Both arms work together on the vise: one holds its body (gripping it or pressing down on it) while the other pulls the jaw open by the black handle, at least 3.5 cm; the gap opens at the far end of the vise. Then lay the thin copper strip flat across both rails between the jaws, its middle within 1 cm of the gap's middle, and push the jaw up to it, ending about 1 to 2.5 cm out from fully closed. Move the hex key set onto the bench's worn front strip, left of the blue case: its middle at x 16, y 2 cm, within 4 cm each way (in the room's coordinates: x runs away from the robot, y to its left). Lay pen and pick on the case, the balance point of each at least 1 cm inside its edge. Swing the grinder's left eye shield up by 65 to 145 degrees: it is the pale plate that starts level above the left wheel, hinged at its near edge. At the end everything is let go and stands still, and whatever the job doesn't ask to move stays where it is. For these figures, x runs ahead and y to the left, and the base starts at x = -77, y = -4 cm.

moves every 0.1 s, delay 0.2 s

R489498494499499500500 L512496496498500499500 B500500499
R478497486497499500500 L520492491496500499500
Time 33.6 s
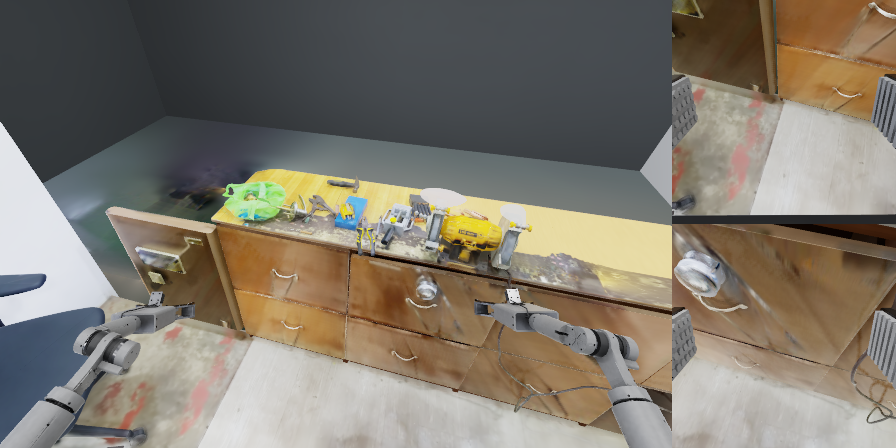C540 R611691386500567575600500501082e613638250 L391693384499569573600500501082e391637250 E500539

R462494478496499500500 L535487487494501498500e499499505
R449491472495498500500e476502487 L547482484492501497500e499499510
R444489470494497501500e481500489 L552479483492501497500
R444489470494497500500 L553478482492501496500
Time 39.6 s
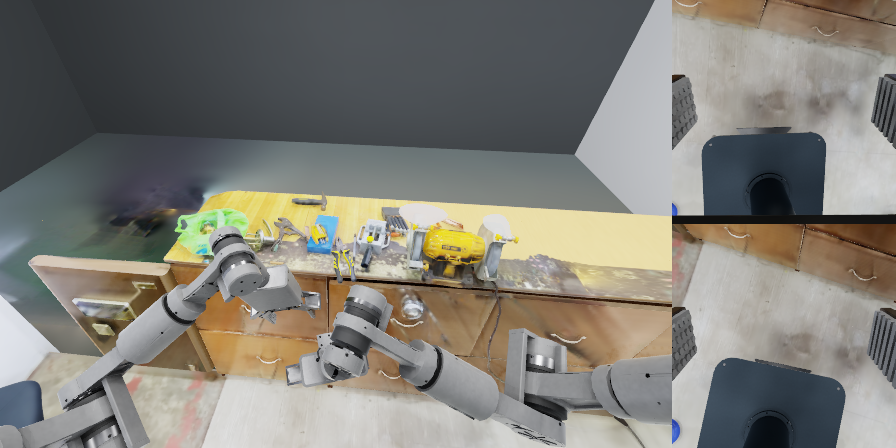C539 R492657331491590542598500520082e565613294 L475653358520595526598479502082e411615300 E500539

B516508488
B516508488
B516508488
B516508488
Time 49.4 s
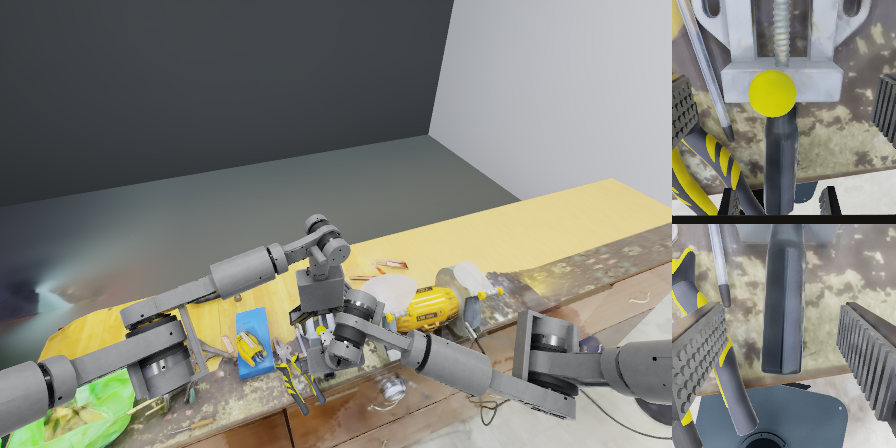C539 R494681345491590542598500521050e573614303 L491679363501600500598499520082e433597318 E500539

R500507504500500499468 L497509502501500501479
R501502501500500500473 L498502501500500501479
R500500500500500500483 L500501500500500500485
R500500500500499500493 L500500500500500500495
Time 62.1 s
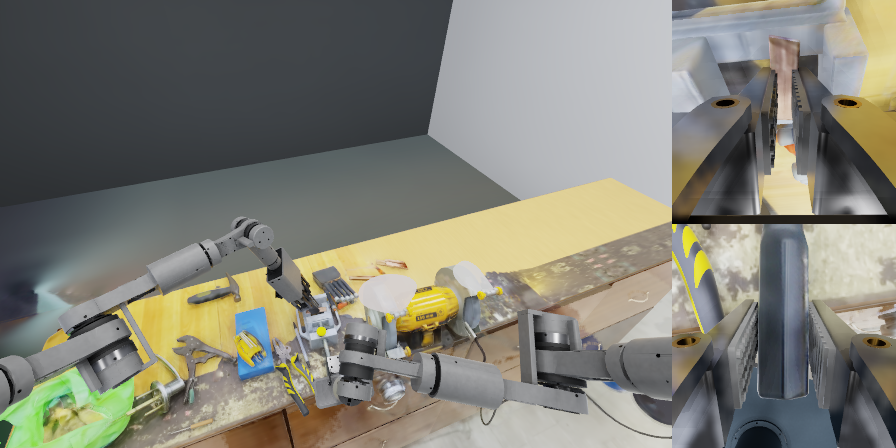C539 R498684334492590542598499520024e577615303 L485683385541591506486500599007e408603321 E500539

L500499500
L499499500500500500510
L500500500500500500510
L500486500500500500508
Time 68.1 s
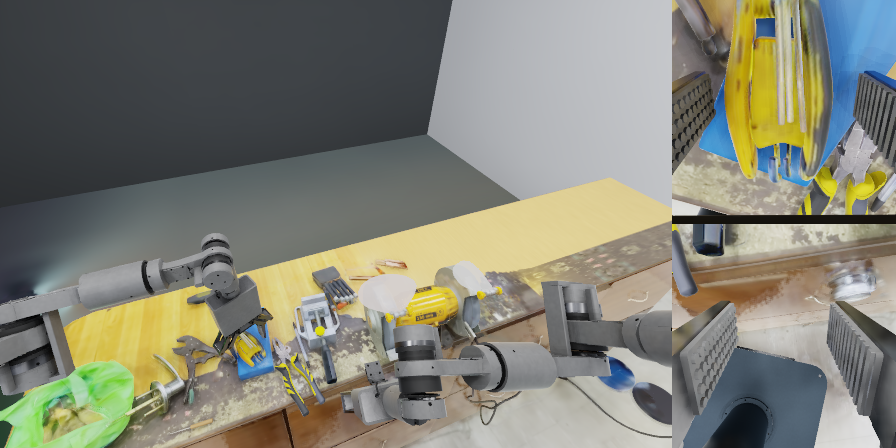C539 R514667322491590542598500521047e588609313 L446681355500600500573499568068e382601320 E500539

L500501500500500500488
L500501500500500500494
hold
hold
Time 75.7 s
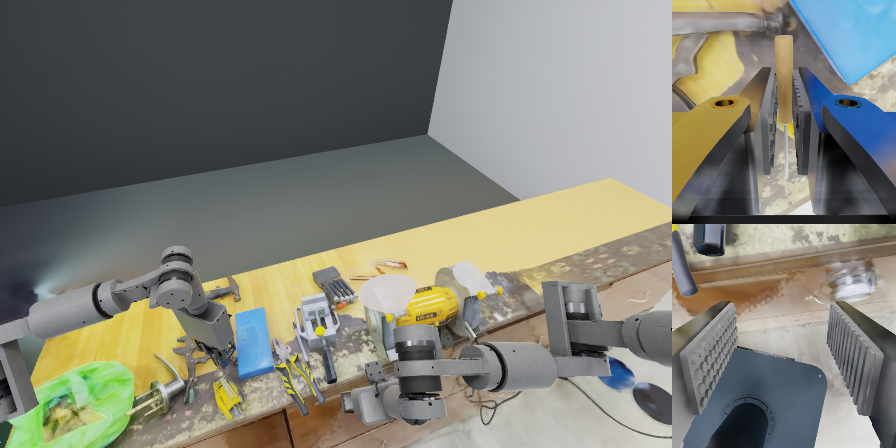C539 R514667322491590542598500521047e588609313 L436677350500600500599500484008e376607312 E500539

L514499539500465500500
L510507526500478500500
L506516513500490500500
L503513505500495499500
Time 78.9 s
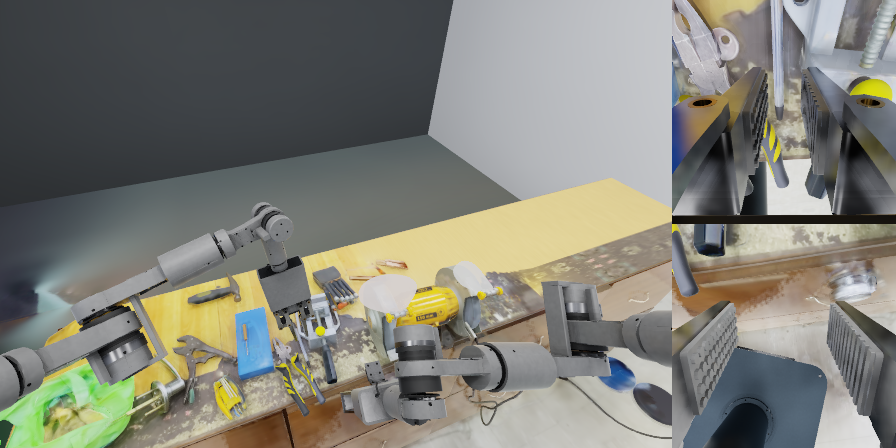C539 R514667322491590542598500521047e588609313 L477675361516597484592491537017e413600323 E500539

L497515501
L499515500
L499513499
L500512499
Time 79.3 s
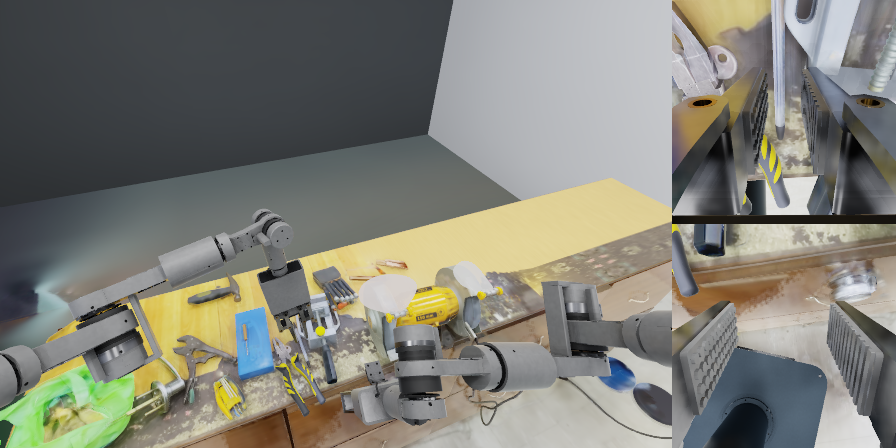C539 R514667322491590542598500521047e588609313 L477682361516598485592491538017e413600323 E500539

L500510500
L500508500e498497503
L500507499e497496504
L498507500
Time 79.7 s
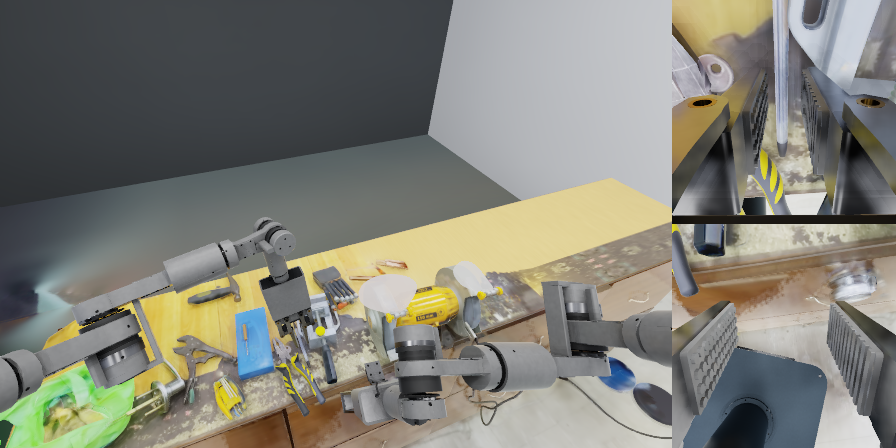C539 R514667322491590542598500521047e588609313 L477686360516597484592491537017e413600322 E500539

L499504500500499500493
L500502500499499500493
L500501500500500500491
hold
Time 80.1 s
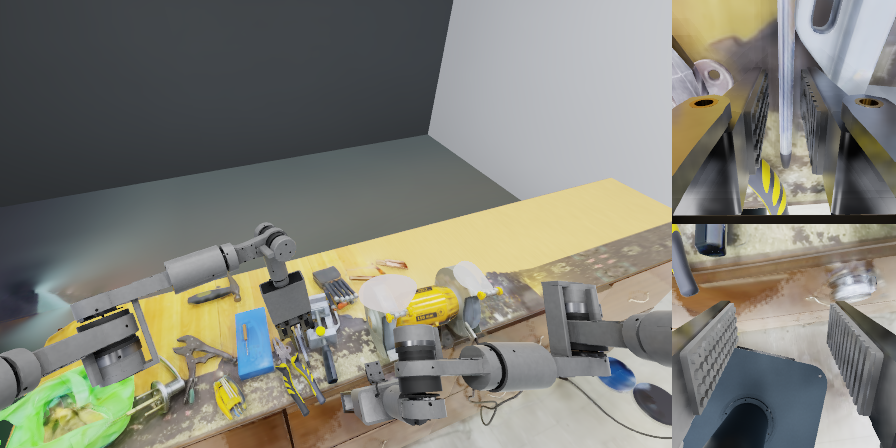C539 R514667322491590542598500521047e588609313 L476688361516597484592492539010e413600323 E500539

Le498496504
Le498495504
hold
hold
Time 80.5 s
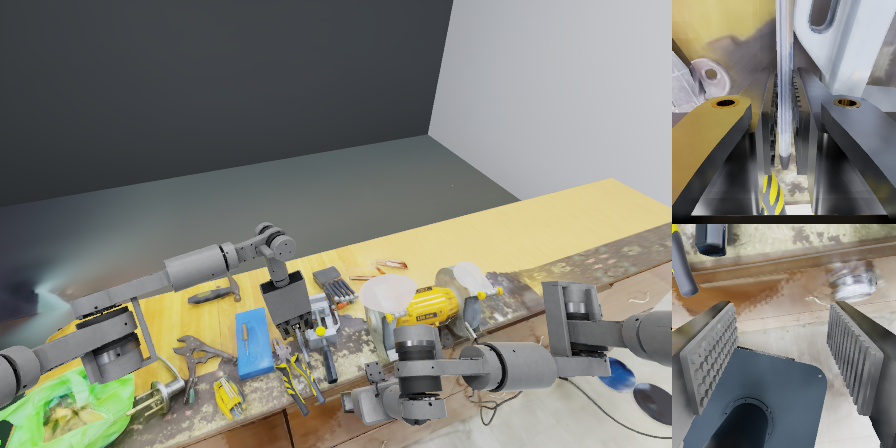C539 R514667322491590542598500521047e588609313 L477688361516597484592491538007e412599323 E500539

hold
hold
L500485500
L500470500
L494467502
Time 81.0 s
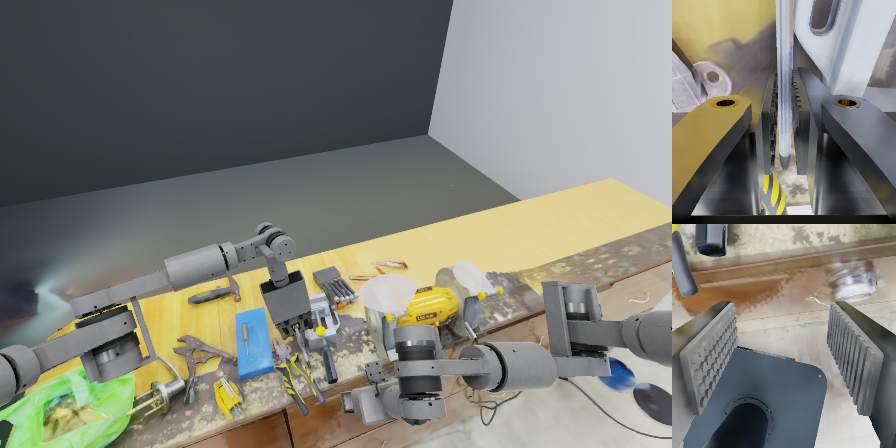C539 R514667322491590542598500521047e588609313 L476684360515598484592492538007e410598325 E500539

L487467502500502499500
L466481503500504499500
L449495505500505500500
L448502504500504500500
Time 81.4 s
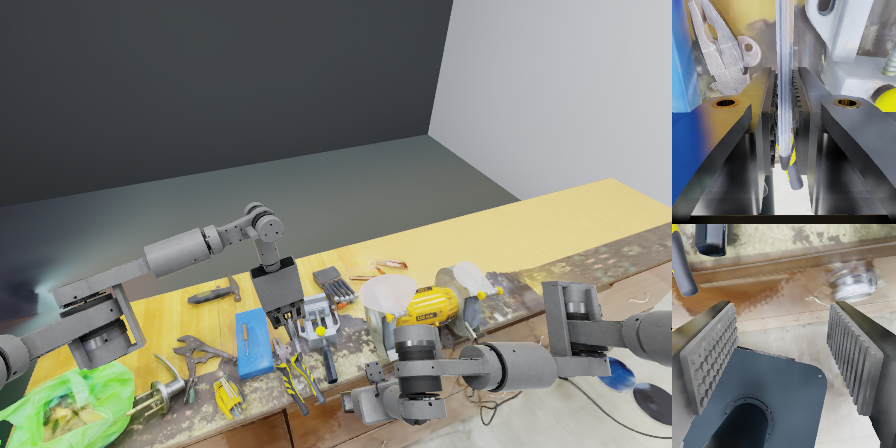C539 R514667322491590542598500521047e588609313 L467672362516597484594490533007e400597326 E500539

L453506503500504500500
L473515501
L491522500
L498517498
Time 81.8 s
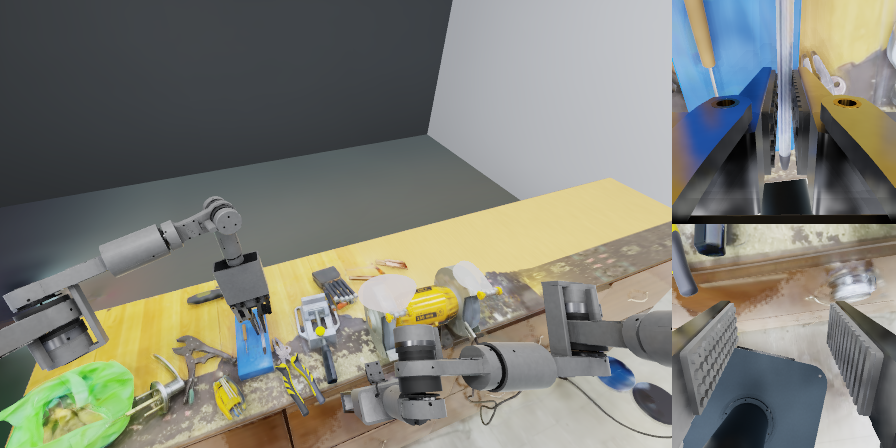C539 R514667322491590542598500521047e588609313 L450676364515598483595491530007e389597325 E500539

L500510498
L500505499
hold
hold
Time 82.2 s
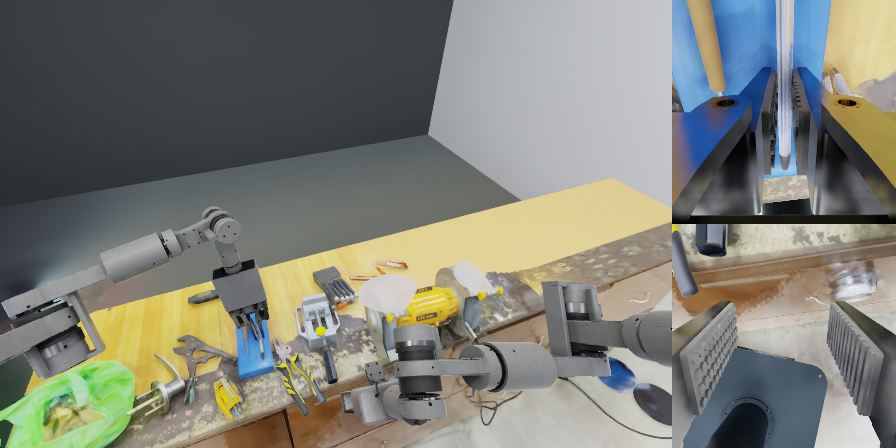C539 R514667322491590542598500521047e588609313 L451680363515597483595491529007e389599324 E500539

hold
L500500500500500500512
L500499500500500500512
L501484500500500500510
L502470500
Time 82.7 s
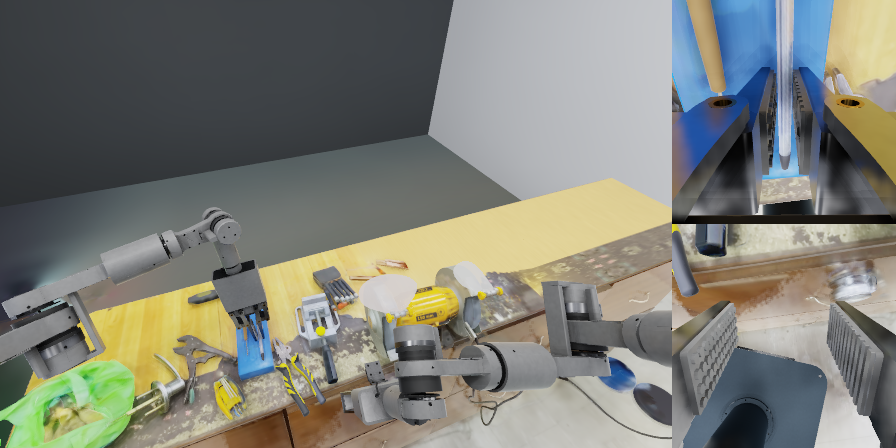C539 R514667322491590542598500521047e588609313 L451681363515597483595491529014e388598324 E500539

L509467499506506497500
L517467499511512495500
L523473496517517493500
L529478495522521490500
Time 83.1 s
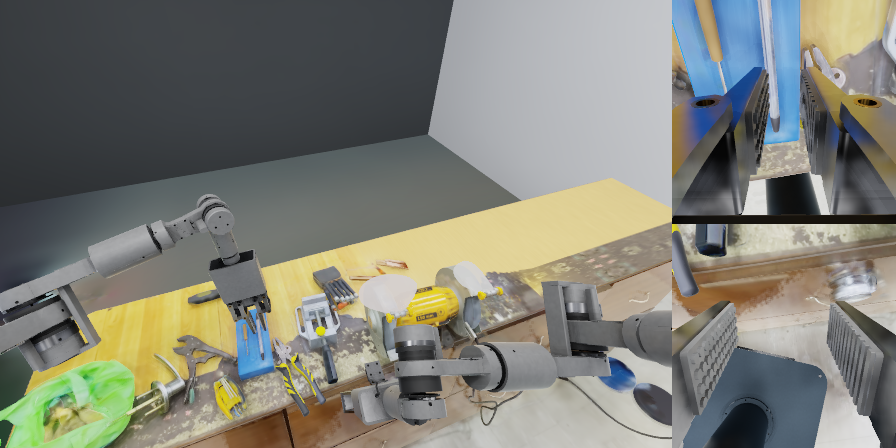C539 R514667322491590542598500521047e588609313 L456667362518598489597485519016e385597324 E500539

L530480493522523490496
L531481492522523491500
L531481492522522491494e489515482
L531481491522523491500e489515481
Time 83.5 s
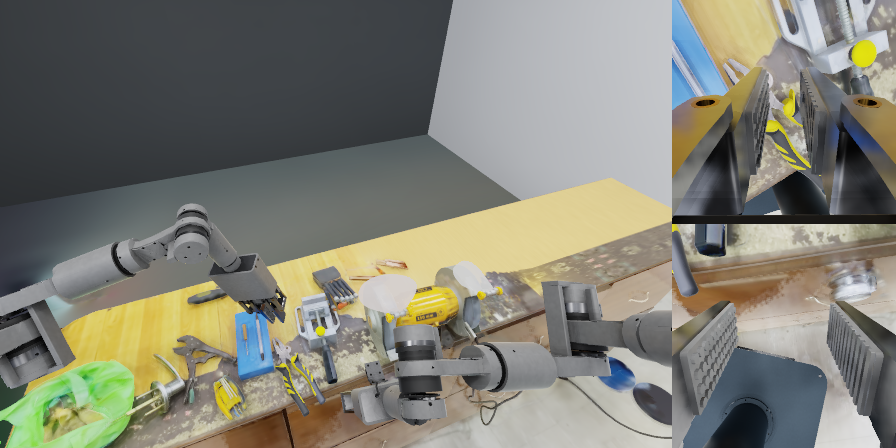C539 R514667322491590542598500521047e588609313 L471656360535592518591470473012e377601318 E500539

L532481491522523490500
L531481492521522491500
L530482492521522491500
L531481492522522491500
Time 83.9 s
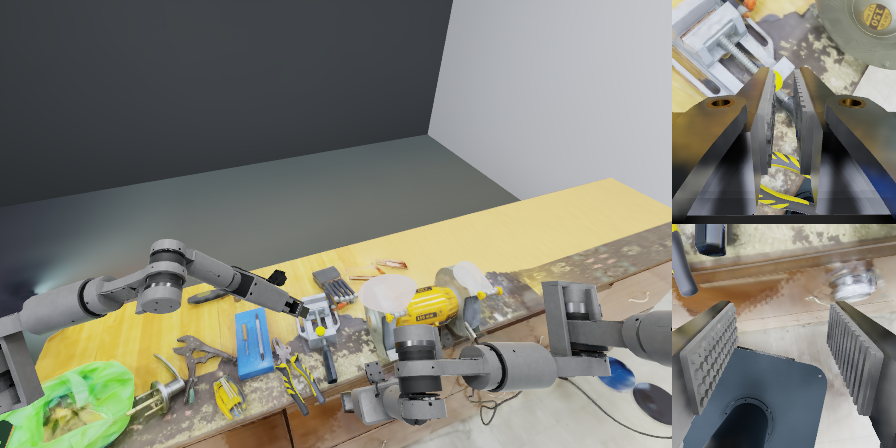C539 R514667322491590542598500521047e588609313 L484647358555578530573473437009e372605312 E500539

L530482491522522491492e489506486
L531481491522522491492e490503490
L524486493516517493500
L516491496512512495500
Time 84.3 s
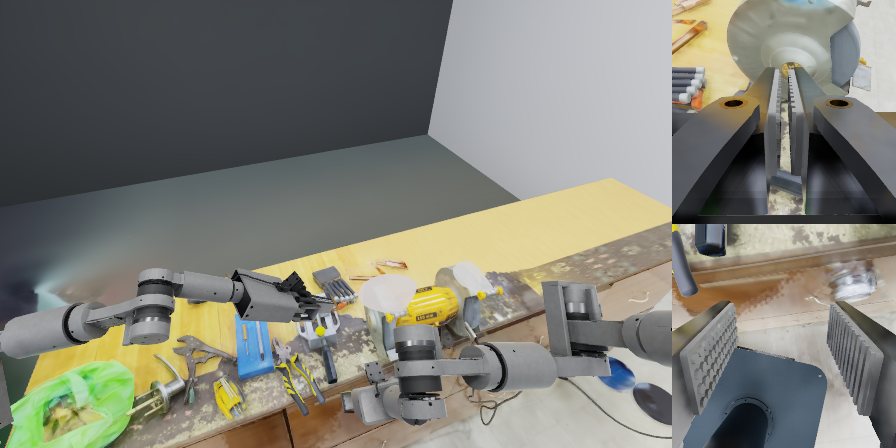C539 R514667322491590542598500521048e588609313 L499637354577556531542492410000e367607308 E500539

L507496499506506497500
hold
hold
hold
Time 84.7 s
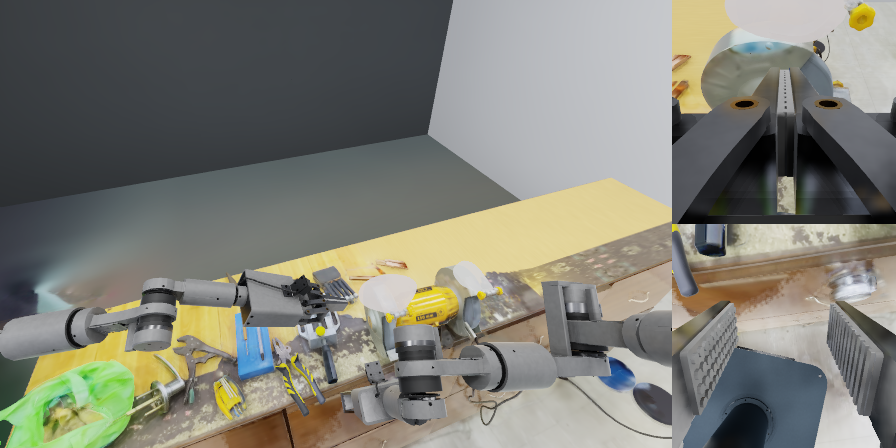C539 R514667322491590542598500521048e588609313 L502635353582550528532500405000e366607307 E500539

L508510500
L516522501
L522521502
L524516505
L523505506
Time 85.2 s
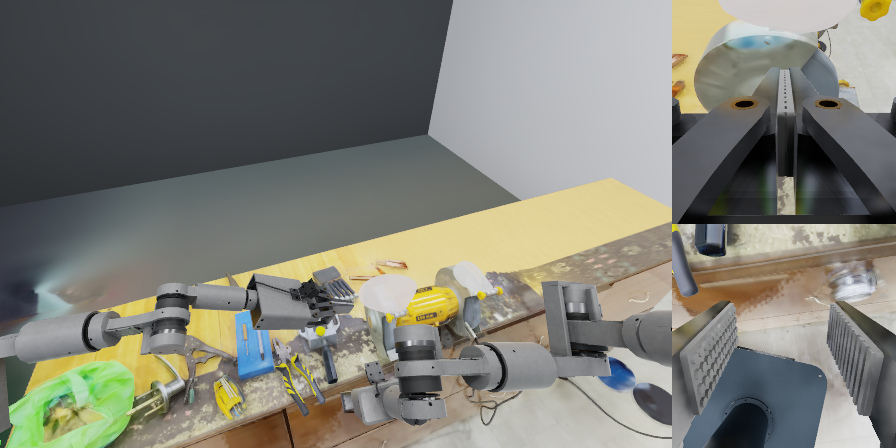C539 R514667322491590542598500521048e588609313 L508642354582550528533500405000e371608308 E500539

L521495507
L512484504
L504476501
L502474498
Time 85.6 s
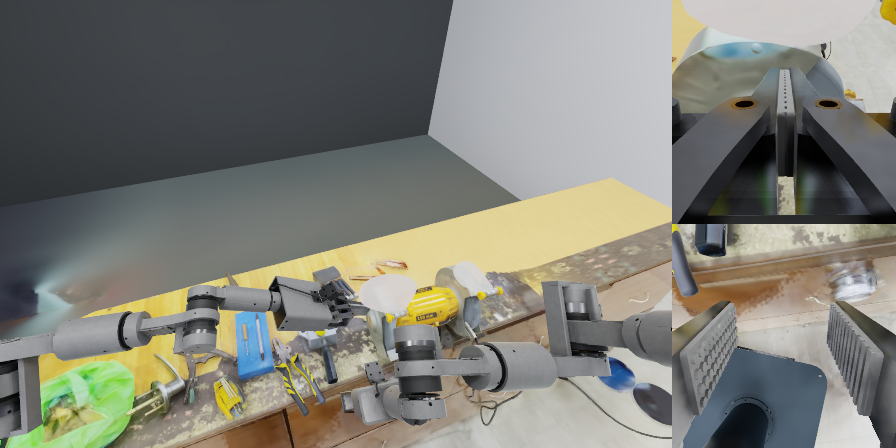C539 R514667322491590542598500521048e588609313 L516641356582551527532500405000e378609311 E500539

L502475495
L504477491
L505478488
L506482484
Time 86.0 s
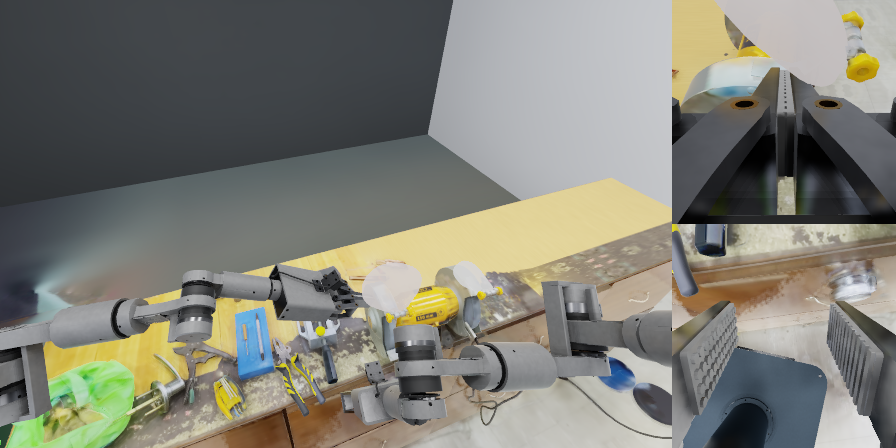C539 R514667322491590542598500521048e588609313 L516632354581551528533500405000e380608313 E500539

L508485481e513509494
L508490479e514512491
L509492479
L505497488
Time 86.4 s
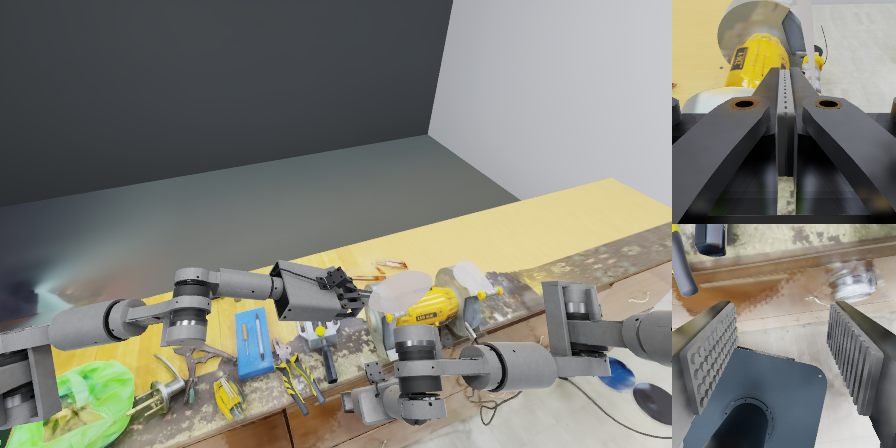C539 R514667322491590542598500521048e588609313 L519624347582550529533501405000e383609312 E500539

L502500497
hold
hold
L492500503
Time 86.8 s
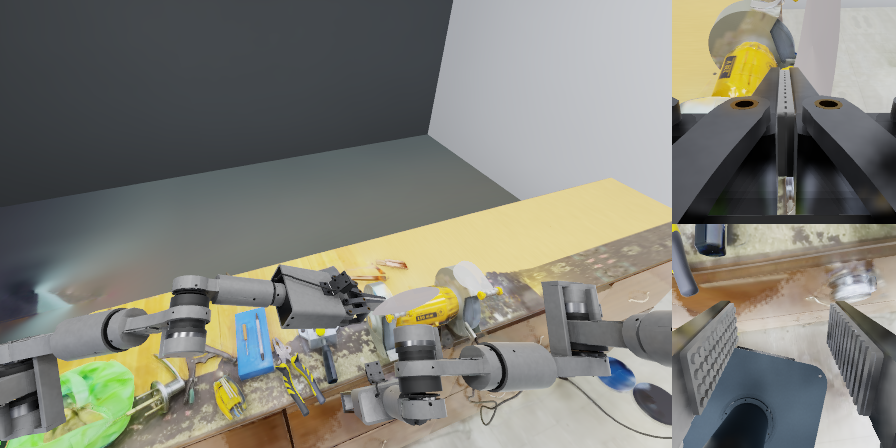C539 R514667322491590542598500521048e588609313 L520623344582550529532501405000e385611311 E500539

L485500507501499500500
L479502509
L477504507
L473506507
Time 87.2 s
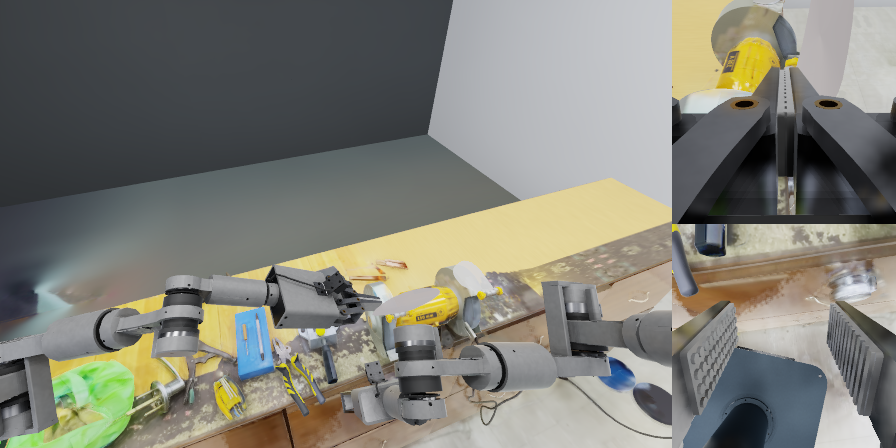C539 R514667322491590542598500521048e588609313 L514624346582550529533501405000e378610310 E500539

L471507507
L474507506
L478506505
L488504503
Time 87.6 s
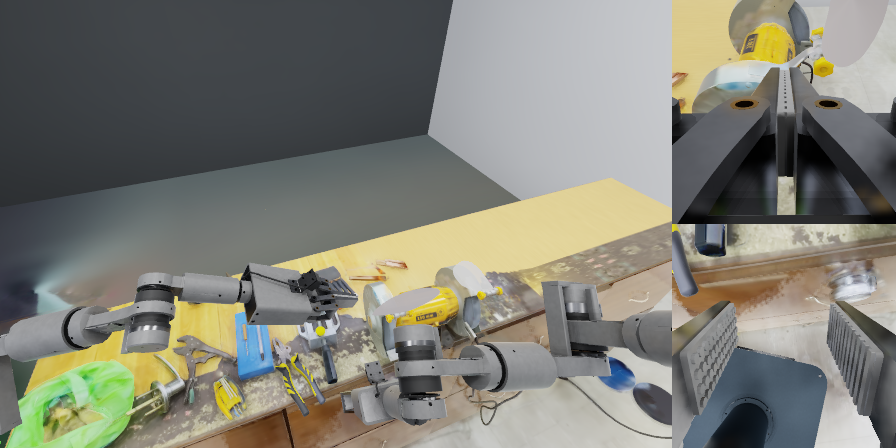C539 R514667322491590542598500521048e588609313 L503626348582550529533501406000e369608307 E500539

L497502501e500503496
Le503504497
hold
hold
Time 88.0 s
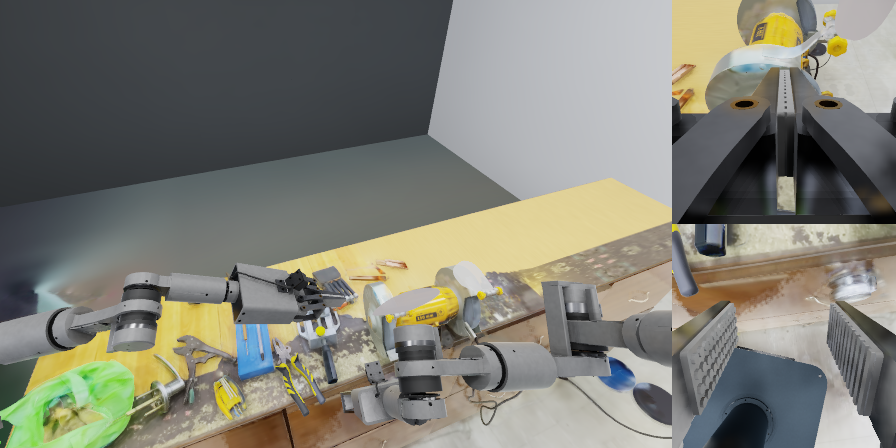C539 R514667322491590542598500521048e588609313 L501627349582550529533501406000e366607306 E500539

hold
hold
hold
hold
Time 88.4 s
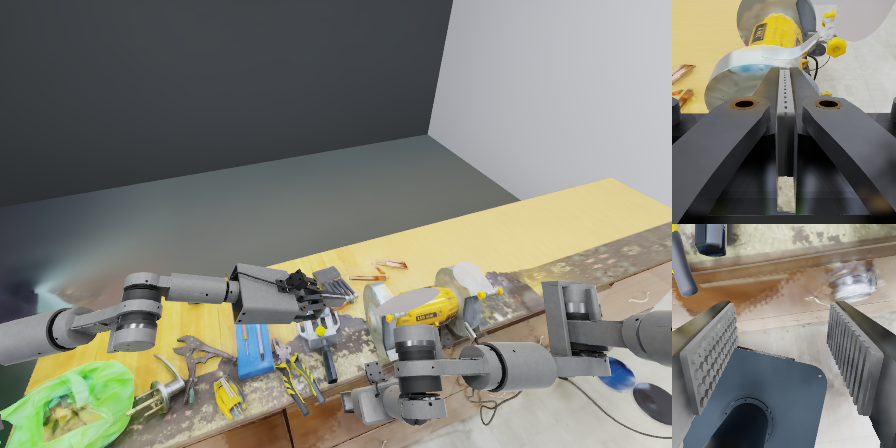C539 R514667322491590542598500521048e588609313 L501627349582550529533501406000e366608306 E500539

hold
hold
hold
hold
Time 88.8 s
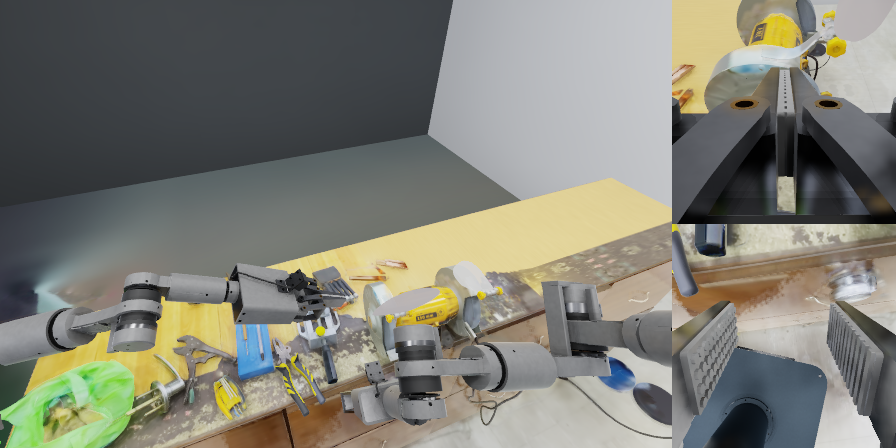C539 R514667322491590542598500521048e588609313 L501627349582550529533501406000e366608306 E500539

hold
hold
hold
hold
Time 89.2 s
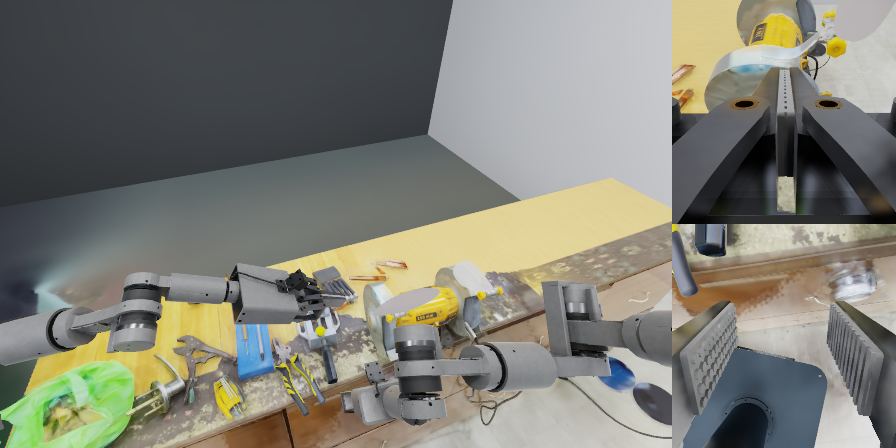C539 R514667322491590542598500521048e588609313 L501627349582550529533501406000e366608306 E500539

done
